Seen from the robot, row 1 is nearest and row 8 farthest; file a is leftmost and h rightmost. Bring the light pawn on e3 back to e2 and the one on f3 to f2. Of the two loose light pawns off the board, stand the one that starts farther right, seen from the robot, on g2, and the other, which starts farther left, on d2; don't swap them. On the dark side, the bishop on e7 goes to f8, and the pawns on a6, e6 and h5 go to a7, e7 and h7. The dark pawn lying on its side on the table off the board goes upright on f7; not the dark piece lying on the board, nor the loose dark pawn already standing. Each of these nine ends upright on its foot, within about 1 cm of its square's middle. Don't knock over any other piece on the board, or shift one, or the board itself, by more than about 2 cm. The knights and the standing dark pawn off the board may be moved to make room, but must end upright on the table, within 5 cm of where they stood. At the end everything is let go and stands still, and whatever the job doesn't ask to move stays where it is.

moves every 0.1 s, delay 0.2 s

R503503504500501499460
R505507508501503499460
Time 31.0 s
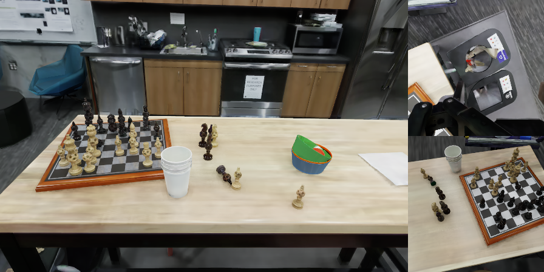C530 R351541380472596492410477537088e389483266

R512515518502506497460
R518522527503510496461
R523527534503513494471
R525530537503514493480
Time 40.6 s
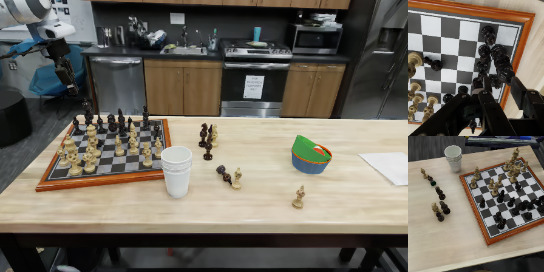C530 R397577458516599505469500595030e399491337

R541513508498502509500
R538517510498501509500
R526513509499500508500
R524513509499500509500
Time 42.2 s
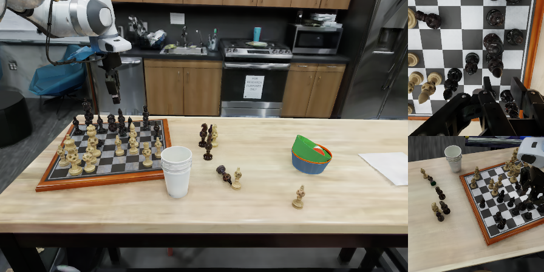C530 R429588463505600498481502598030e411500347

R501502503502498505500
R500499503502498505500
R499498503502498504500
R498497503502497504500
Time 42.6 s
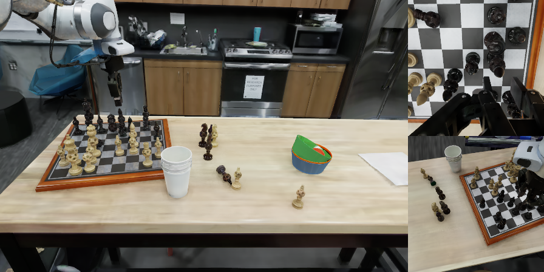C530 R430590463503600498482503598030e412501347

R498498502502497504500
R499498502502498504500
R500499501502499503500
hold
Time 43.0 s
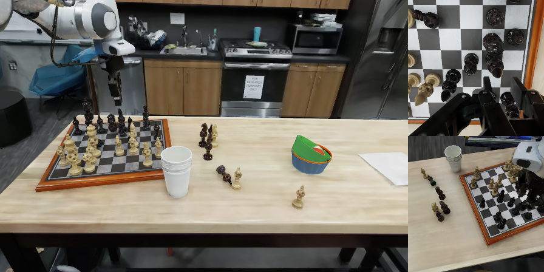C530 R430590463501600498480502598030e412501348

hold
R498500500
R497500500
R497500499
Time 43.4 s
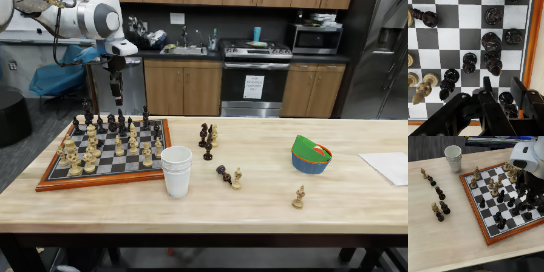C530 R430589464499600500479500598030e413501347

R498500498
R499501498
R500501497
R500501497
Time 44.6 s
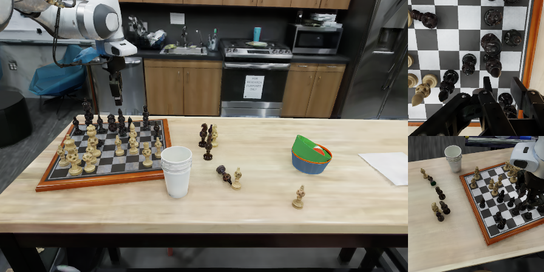C530 R430590464499600500479500598030e413501347

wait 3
R500506501
R500512502
R500521502
R500528503
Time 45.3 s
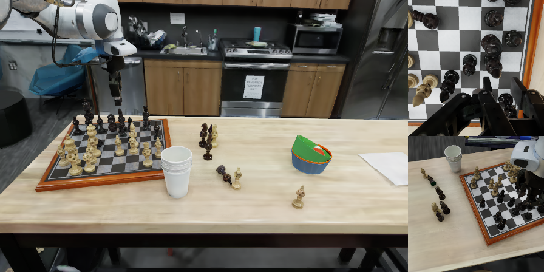C530 R429590463499600500479500598030e412501347

R501530503
R502530504
R503525505
R504520505
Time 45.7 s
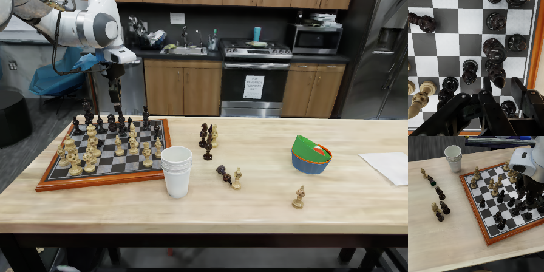C530 R429595463499600500479500598030e413501347

R505513505
R505509505
R505506505
R505505505
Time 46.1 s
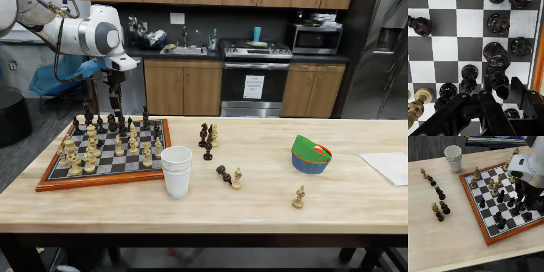C530 R428600463498600500479499598030e413502348

R505504505500500498470
R503503505500500498470
R502501505499500498473
R501499505499500499483
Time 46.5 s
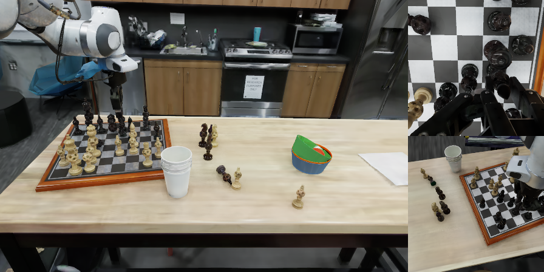C530 R429602463498600500480499598022e413503349

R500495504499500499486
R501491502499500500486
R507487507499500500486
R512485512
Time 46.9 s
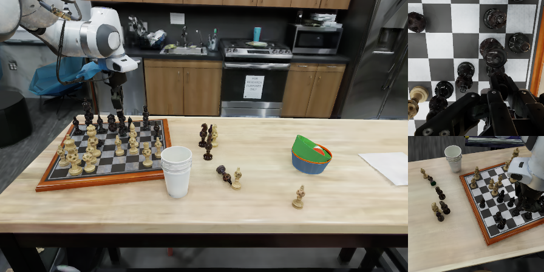C530 R429602465500600501480499598014e413504350

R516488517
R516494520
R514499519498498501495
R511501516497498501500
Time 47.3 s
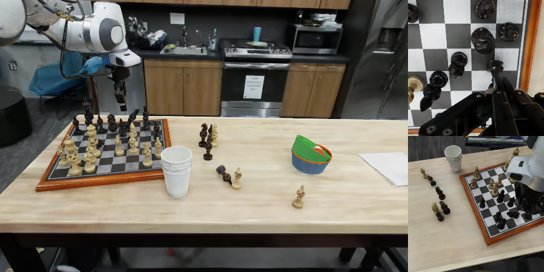C530 R432598469500600502481498598003e414506351

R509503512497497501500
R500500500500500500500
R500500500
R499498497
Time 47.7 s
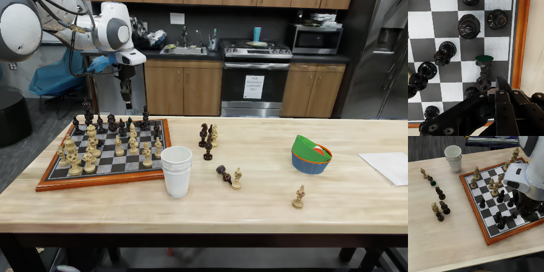C530 R435599474501600501482499598000e415511356

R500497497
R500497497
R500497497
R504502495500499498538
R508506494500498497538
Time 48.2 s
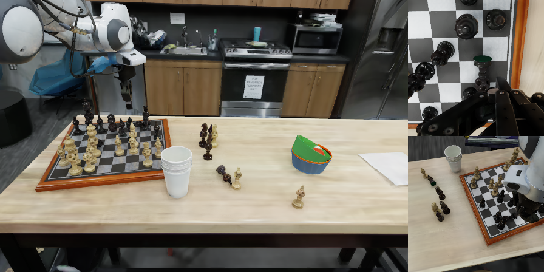C530 R435599474501600501482499598000e415512356

R514516490501496493534
R516523488501495492525
R514522487500495493516
R508521487500496495507
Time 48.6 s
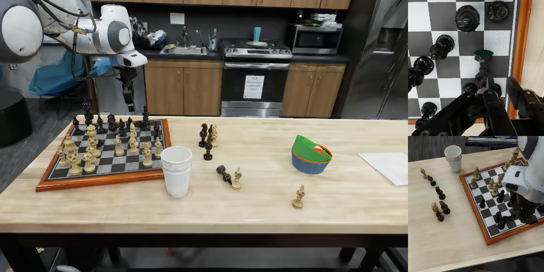C530 R438601474505600502481499598026e415512356

R504517489500496496500
R502516491500497497500
R501512491500497498500
R500510493
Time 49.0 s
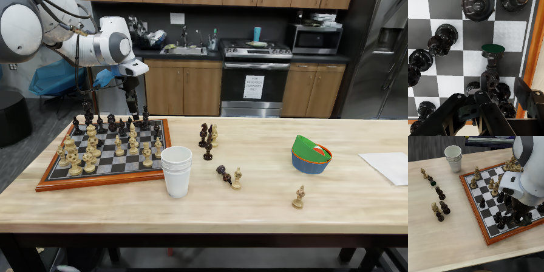C530 R441608473510599503478500597038e415512356

R501510494
R501510494
R501511495
R500511495
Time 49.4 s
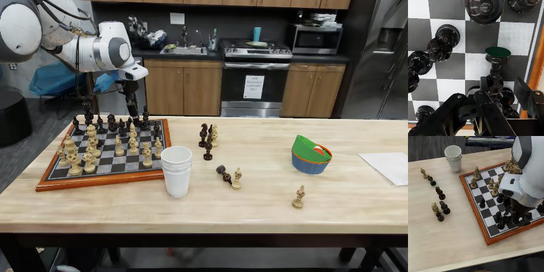C530 R442611472512599503477500597038e415512357

R500510495
R500507496
R500504496
R500502496
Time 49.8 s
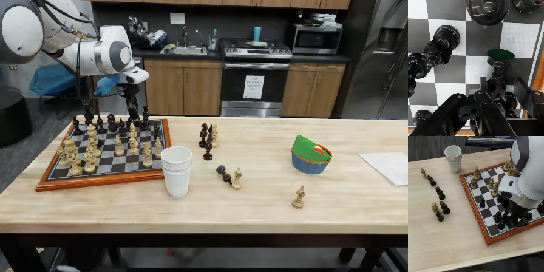C530 R442614472512599503476500597038e415513357

R500501496
R500501496
R500501496
R500500496
R500499496
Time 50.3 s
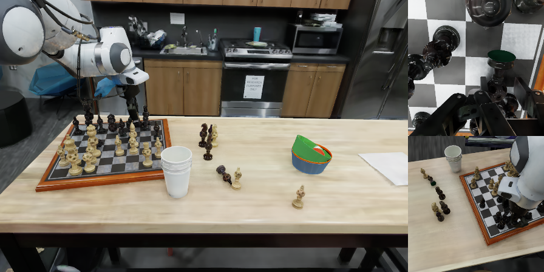C530 R442615472512599503476500597038e415513357

R500498497
R500497497
R500497497
R500497498
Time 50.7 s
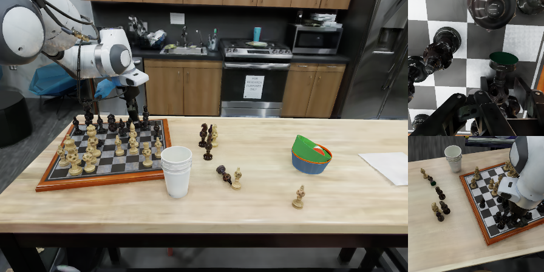C530 R442616471512599503476500597038e415513357

R500498498
hold
hold
hold
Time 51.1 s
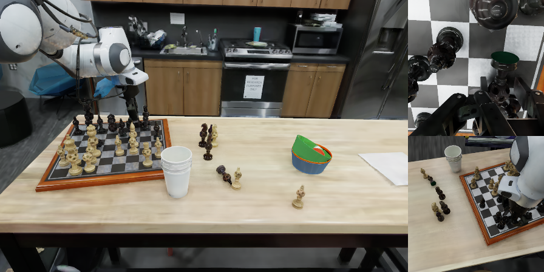C530 R442615471512599503476500597038e415512357

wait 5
R501501502500503501500
R502502503500505501500
R502502503500505501500
R501502503500504501500
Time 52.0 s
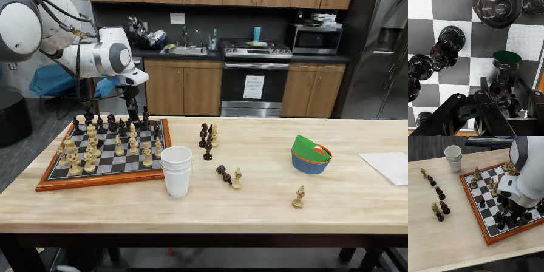C530 R442615470512599503476500597038e415512356

R500502504500504501462
R499502504500504501462
R498502504500504501466
R498502504500504501474
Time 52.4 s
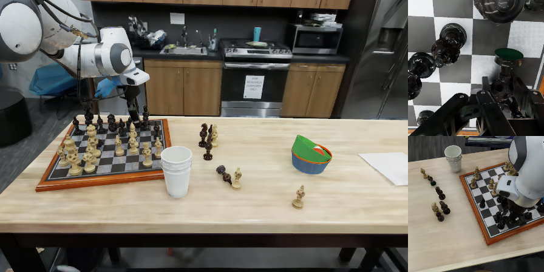C530 R443615470512599503476500597034e415512356

R498502504500503501474
R498502504500502501474
R498502504
R498502503
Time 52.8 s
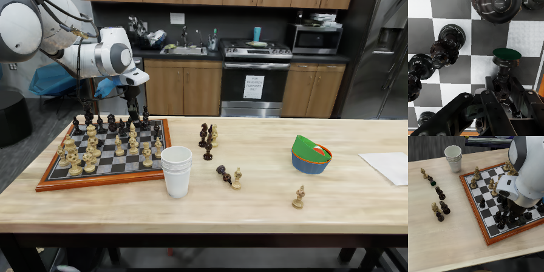C530 R443615470512599503478500598026e415512356

R498502502
R499502501
R499502499
R499502498
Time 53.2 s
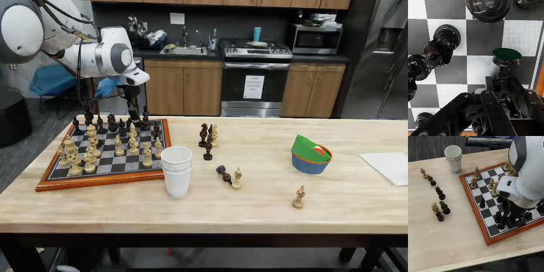C530 R443615471511599504479499598026e415513357

R496499497
R492495497
R487490496
R485486495
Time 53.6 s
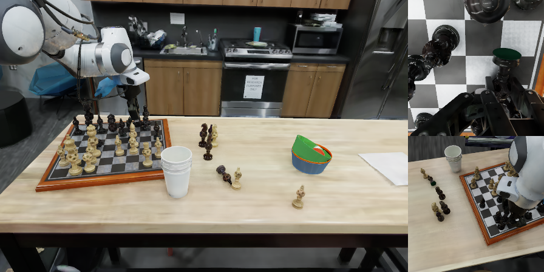C530 R442615472511599503479499598026e415513357

R486478494
R489470493
R493462492
R495458492
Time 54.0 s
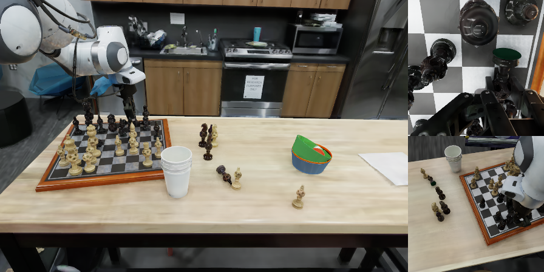C530 R438614472511599503479500598026e414512357

R498466492
R499476492
R499486492
R499491492
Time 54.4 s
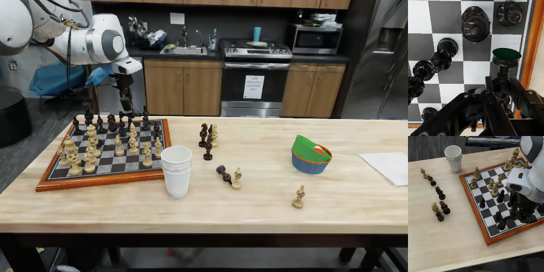C530 R437605472511599503479499598026e412510355

R499493493
R499493493
R499494493
R499496494
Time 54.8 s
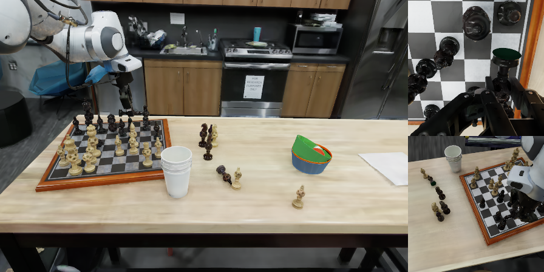C530 R437604472511599503480500598026e412509355

R499498495
R500500496
R501501498
R501502500
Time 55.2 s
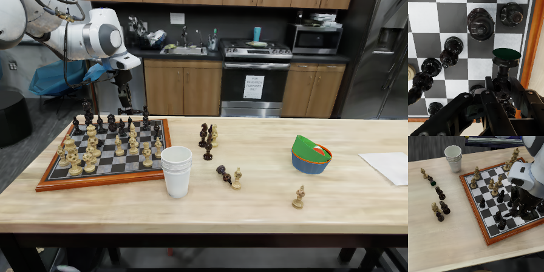C530 R436602470512599502479500598026e412507354

R501501502
R501501503
R500500504
R500500504
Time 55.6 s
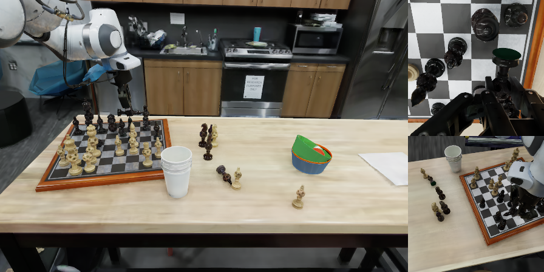C530 R436602469511599502480501598026e412507353

R500500504
R501500503
R501501503
R501501503
R501501503
R501501502
R501501502
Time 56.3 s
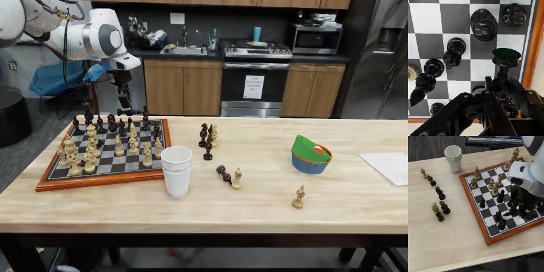C530 R436602470511599502479500598026e412507353

R501501502
hold
R500496501500494500490
R500491501500488499490
R498484499500482499490
R496479496500478499490
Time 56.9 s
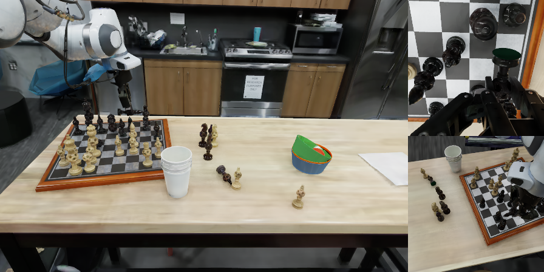C530 R436602470511599503478500598026e412507353

R493476491500475499490
R491476486500474499490
R488480481500473499490
R486483477499473499490
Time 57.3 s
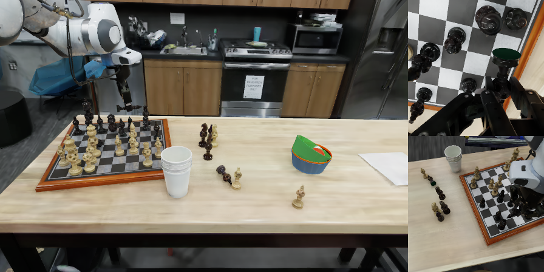C530 R435597471510599506455499590026e412505351

R484487474499473499490
R483489473500474499490
R482491473500474499490
R482493471500474499490
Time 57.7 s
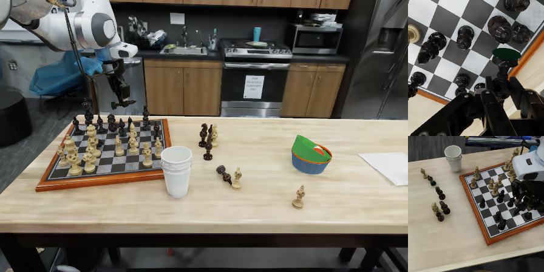C530 R432593468509599509432499574026e412500346

R482494471500474499490
R483495471500474500490
R483496471500474500490
R484496471500473500490
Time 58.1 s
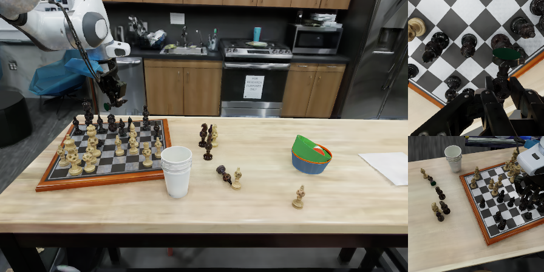C530 R427592464506599511415500553026e411496341

R483497472500473499490
R483498472501474499490
R483498473501474499490
R483499473501474499490
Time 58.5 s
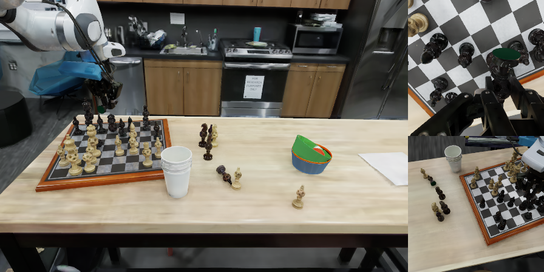C530 R423591459503599512405499530026e410492337

R484499473501474499490
R484499473501474499490
R485499473501474499490
R485499474501474499490
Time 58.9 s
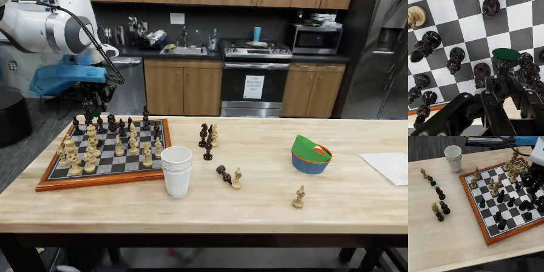C530 R417592454499599513400499503026e408489332

R485500474501474499490
R485500475501474499490
R485501475501474499490
R485502476501474499490
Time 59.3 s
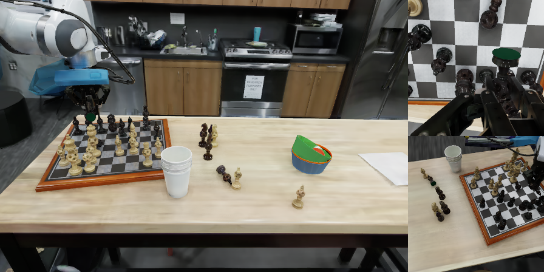C530 R412593448495599513404498473026e406487328

R486503477501474499490
R486503477501474499490
R487504478502474499490
R487505479502474499490
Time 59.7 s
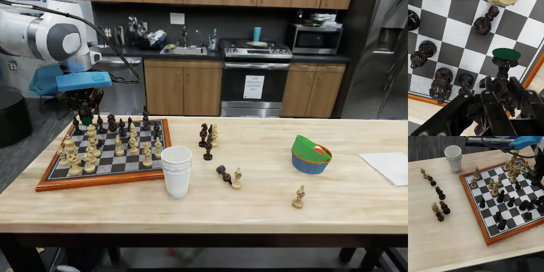C530 R407595443491599511415498447026e404486326

R487507479502474499490
R488508480502474499490
R489509481502474499490
R490511483501474500490
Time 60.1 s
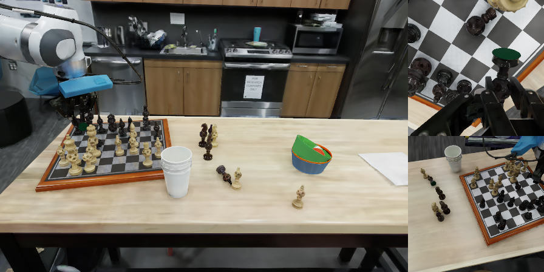C530 R402599439488599509433498426026e403485324

R492512485501474500490
R492514487501474500490
R494517490501474500490
R494519493501475501490
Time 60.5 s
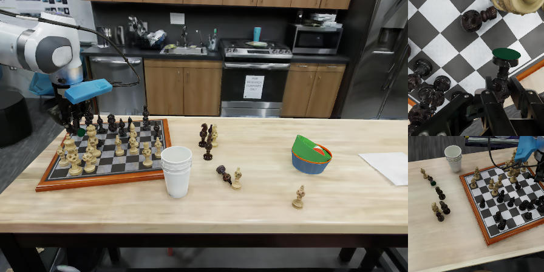C530 R399603435486599505456499410026e403485324

R496515497501482501490
R498515499501487500490
R500514501501490500490
R501513501501492499490
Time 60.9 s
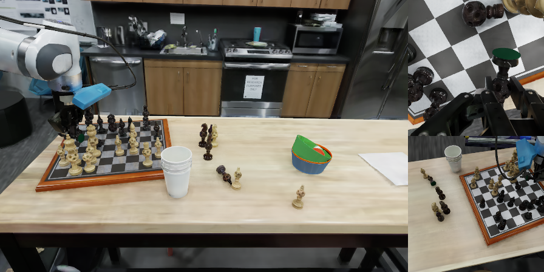C530 R397607432485599502477499403026e404485326

R501513501501493499490
R502510501501494499490
R502510501501496498490
R503510501501498498490
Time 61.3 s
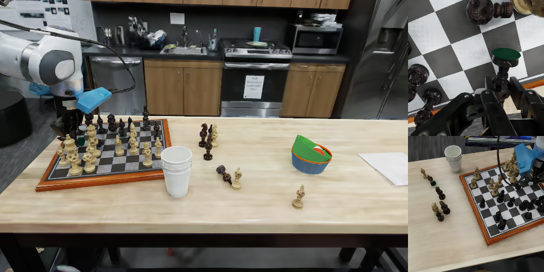C530 R397611432483599501485499401026e405487328

R503511501
R503508501
R503506501
R503503501
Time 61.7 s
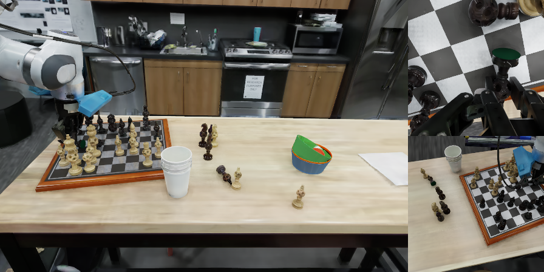C530 R397613432483599501487499401026e406487329

R503502501
R503501500
R503501500
R502501500
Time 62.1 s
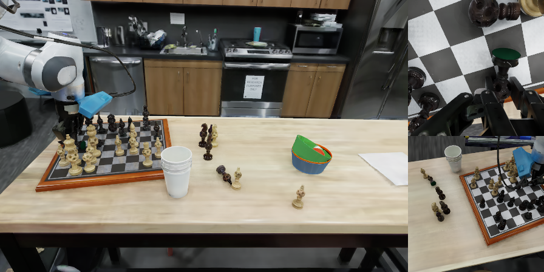C530 R397614432483599502487499401026e407488330

hold
hold
hold
hold
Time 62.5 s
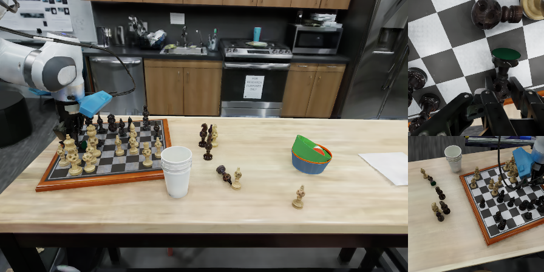C530 R397614432484599502488500401026e407488330

R500500499499501500524
R500500499499501500524
R500496499498500493524
R500492500498500485516
